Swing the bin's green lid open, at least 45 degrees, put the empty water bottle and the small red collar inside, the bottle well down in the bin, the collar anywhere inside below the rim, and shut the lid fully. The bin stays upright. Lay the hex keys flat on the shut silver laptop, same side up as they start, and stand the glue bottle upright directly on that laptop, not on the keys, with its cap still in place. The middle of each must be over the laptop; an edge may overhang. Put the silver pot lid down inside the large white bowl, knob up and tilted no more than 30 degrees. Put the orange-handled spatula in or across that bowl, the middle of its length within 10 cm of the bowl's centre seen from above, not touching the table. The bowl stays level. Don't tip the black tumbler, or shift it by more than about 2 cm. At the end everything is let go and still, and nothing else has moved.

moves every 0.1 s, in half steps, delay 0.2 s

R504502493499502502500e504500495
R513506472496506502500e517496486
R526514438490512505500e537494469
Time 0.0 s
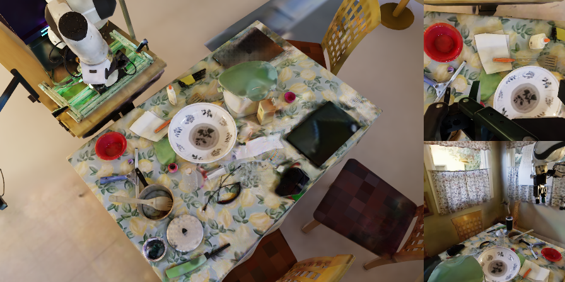C564 R415719417499596528569481569088e351648497

R543526400482520509500e561492447
R558536360477528512500e587494422
R572550325474532515500e609500399
R584566299471536515500e627512374
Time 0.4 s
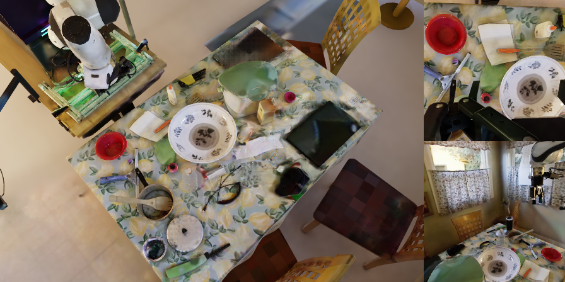C564 R419722410500597523573485566088e355647494

R595586279469538515500e637528357
R603606267468538513500e641546342
R575580328478528510500e605542379
R576594326478528508500e602560374
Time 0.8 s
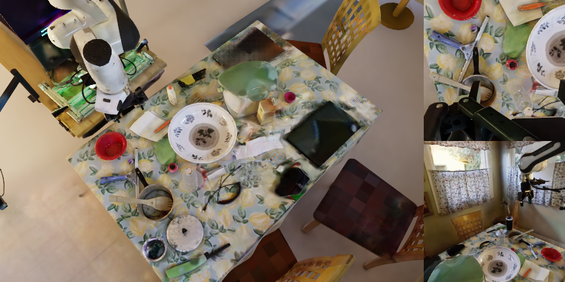C564 R431733383498600507584498554088e369648480

R582608316473530501500e597578370
R592634298469534497500e599600358
R596664296471534494500e597624349
R571626351480526496500e573602383
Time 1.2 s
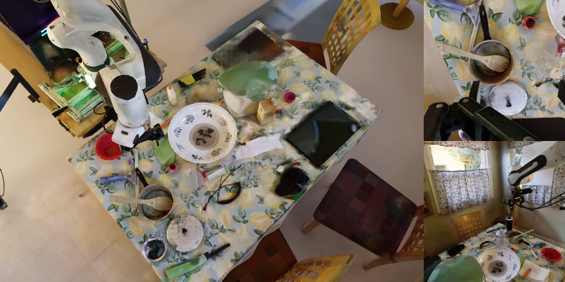C564 R441747361496600496590505543088e383654464

R568634361482524493500e563614388
R568634367482526487500e551622396
R568646367480528483500e545634397
R562656377481526482500e539644402
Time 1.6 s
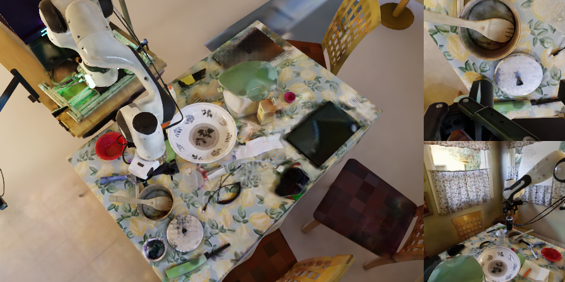C564 R453773337498599483596507527088e396671445

R552652392484524481500e530642412
R544632411486522483500e521628429
R535598428489518485500e513606448
R528558445491514489500e507576464
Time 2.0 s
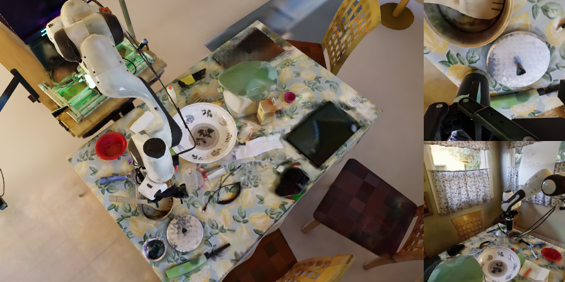C564 R461796323504597475599500515088e401688433

R521522460494508492500e502546479
R515500470495506493500
R511490478497504497500
R507488482
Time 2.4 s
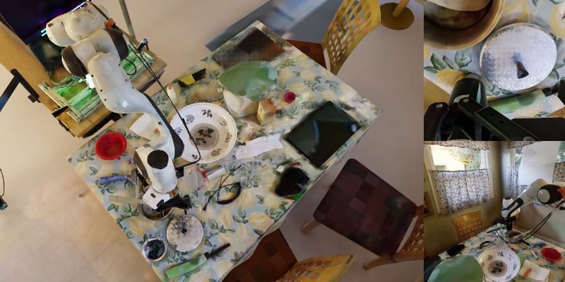C564 R464808317506596471599496509088e403698428

R506492487
R505496488
R502500491
R500502494
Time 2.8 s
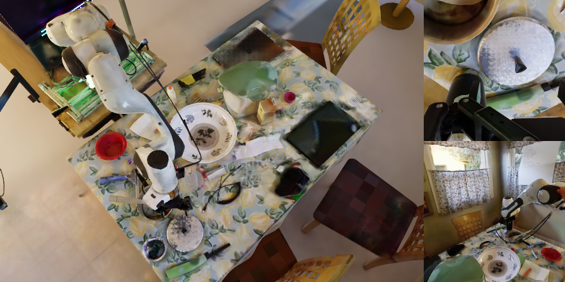C564 R465806316507595470600495509088e403699428

hold
hold
hold
hold
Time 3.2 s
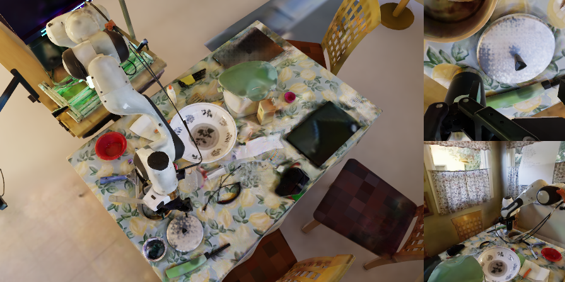C564 R465807315507595470600495508088e403700427

hold
hold
hold
R514518493500500500471
R529538485500500500471
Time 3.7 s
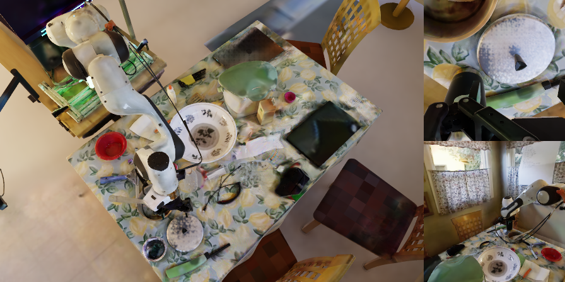C564 R465807315507595470600495508088e403701427

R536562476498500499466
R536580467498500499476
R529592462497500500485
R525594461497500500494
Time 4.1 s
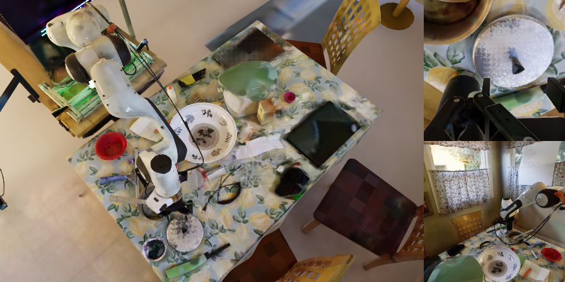C564 R467811314507596471600495508062e404706426

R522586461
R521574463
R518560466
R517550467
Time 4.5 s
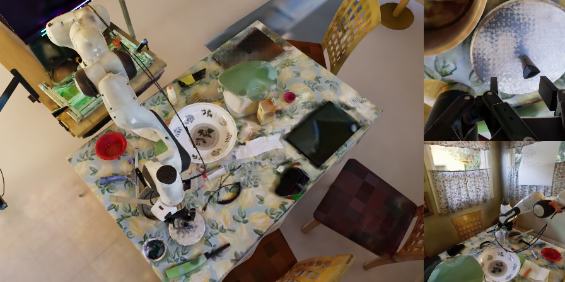C564 R469825310506596472600496507051e405722423

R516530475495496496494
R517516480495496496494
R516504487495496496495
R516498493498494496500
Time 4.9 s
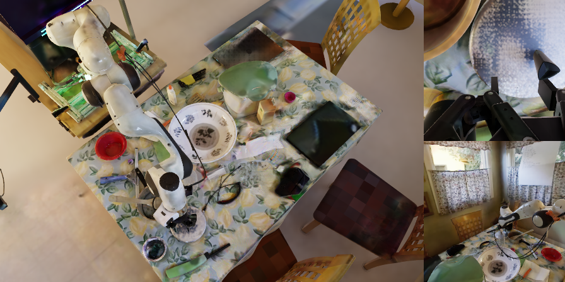C564 R469832307505596471600496506047e405737423

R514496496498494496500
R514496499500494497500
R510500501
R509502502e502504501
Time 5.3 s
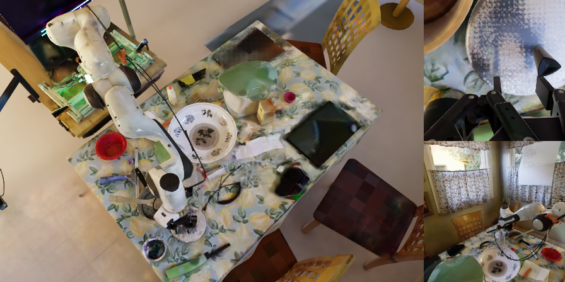C564 R470833306506595470600496506045e405742424

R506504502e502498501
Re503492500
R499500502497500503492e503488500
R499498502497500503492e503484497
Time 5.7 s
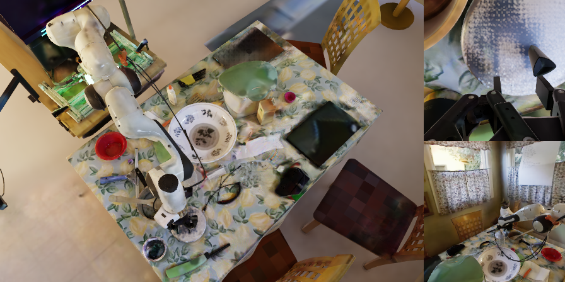C564 R471833306509595471599494508045e405744424

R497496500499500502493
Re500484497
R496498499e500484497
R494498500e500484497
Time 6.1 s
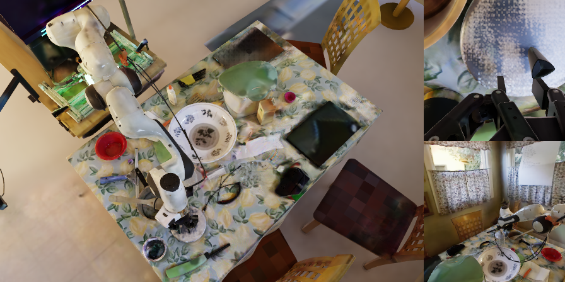C564 R472833306508595470599495510037e405745424

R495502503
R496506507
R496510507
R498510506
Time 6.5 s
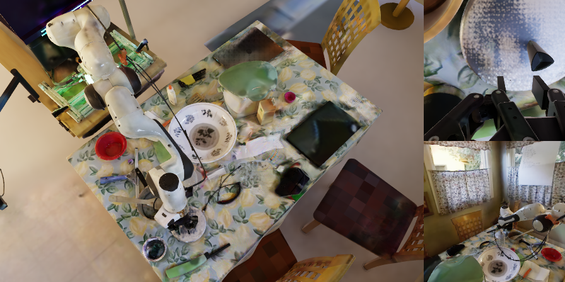C564 R472831305508595469599494509037e405743424

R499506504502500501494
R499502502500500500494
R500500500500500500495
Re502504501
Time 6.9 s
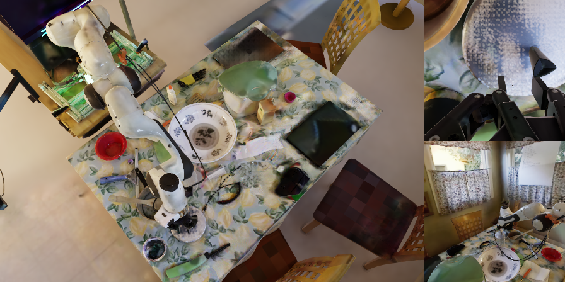C564 R471833306508595470599495509033e405742424

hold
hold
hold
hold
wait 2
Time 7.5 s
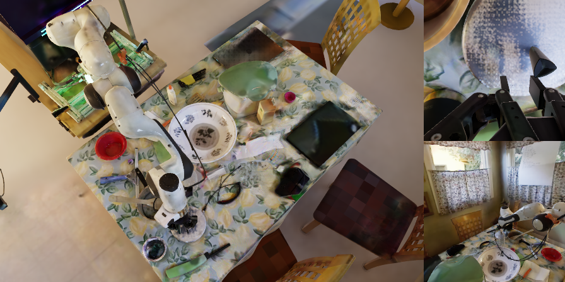C564 R471833306508595470599495508030e405742424

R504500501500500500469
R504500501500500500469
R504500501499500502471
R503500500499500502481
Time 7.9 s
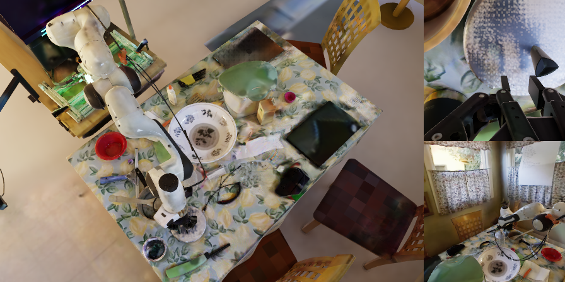C564 R471833306508595470600494508028e405742424

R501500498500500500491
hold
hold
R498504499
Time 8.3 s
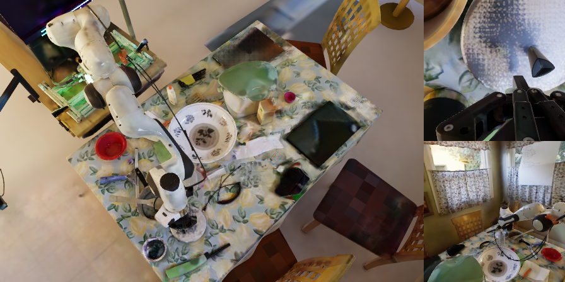C564 R471832306507595470600495508000e405742424

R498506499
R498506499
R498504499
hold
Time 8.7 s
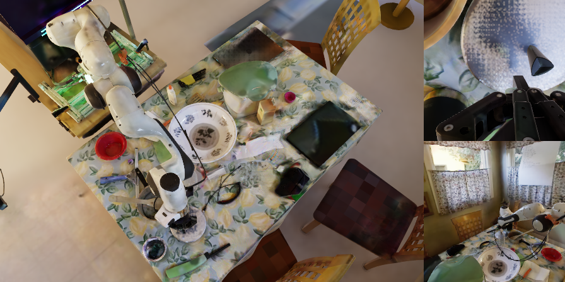C564 R471832306507595470600495508000e405743424

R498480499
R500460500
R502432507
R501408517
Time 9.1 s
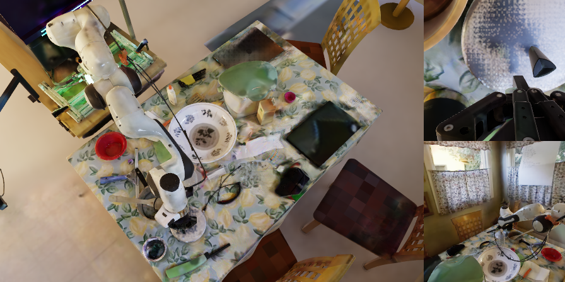C564 R471832306507595470600495508000e405742424

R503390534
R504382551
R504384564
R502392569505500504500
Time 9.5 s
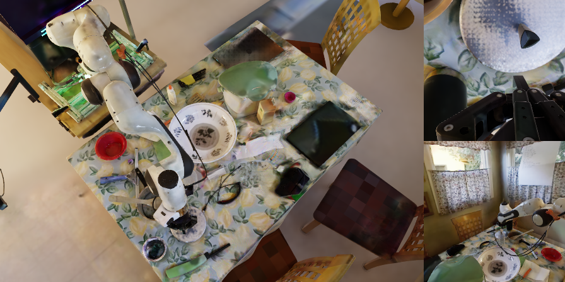C564 R473820304509594468599493508000e406732423

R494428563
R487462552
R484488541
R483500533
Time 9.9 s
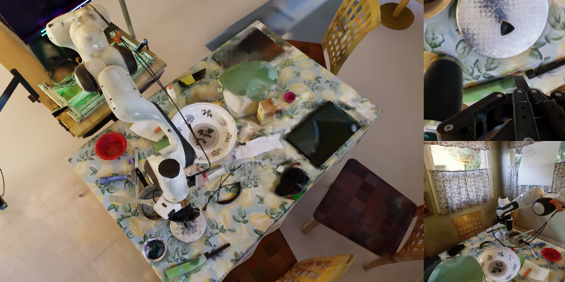C564 R476806307509595469599493508000e407716425

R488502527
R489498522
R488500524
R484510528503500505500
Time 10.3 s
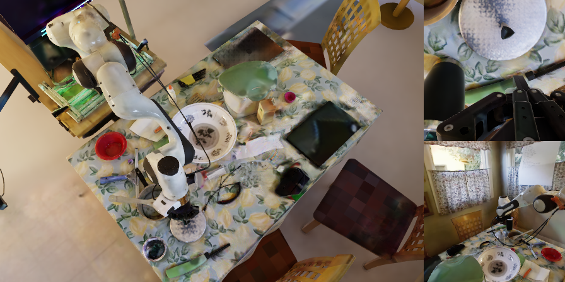C564 R475804309509595469599493508000e407711426

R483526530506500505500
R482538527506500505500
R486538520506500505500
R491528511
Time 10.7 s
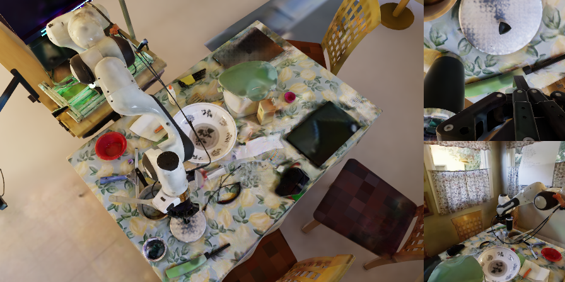C564 R475800310509594468599493508000e406707427

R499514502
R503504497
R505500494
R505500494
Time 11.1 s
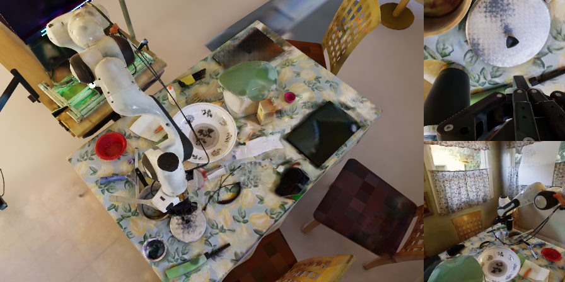C564 R473805313507595471600495508000e406706427

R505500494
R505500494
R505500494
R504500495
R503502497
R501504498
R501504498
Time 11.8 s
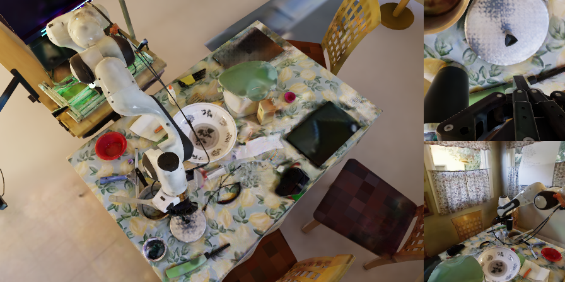C564 R473804313507595470600495508000e406706427

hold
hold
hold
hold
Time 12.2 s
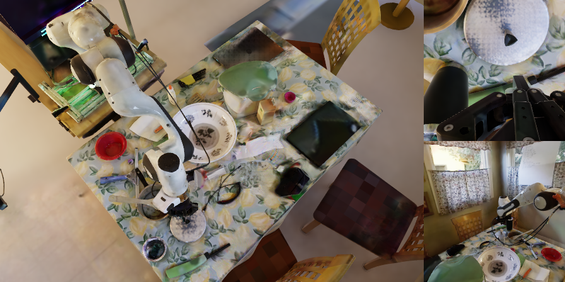C564 R474805313507595470600495508000e406707427

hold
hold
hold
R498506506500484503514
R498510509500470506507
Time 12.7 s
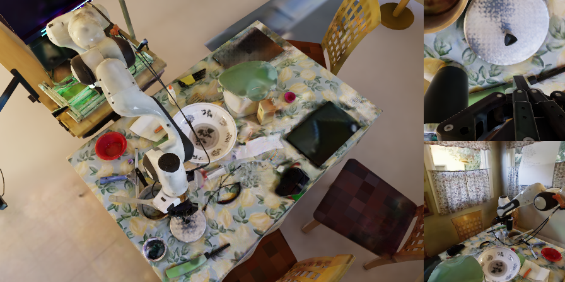C564 R474805312507595470600495508000e407707427

R497516513501456508513
R496518515504448508500
R494520516504444508516
R491520516504444508512
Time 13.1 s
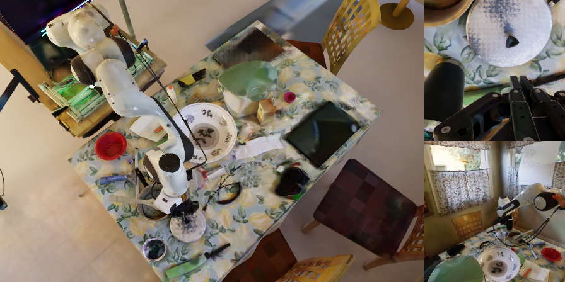C564 R474805313507595471598498518006e406708427

R493518518505442510516
R493518520505442510510
R497518519505442510516
R499516517504442508509
